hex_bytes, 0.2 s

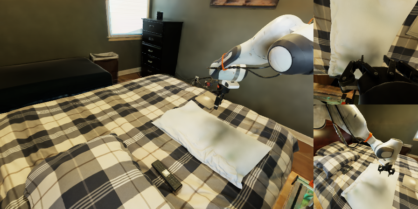R 438 513 851, -1 100 1, 58 0 82, 76. Camera 758, 4 53 85, 100 -7 0

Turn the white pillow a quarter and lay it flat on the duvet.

7E47D9791800800800223
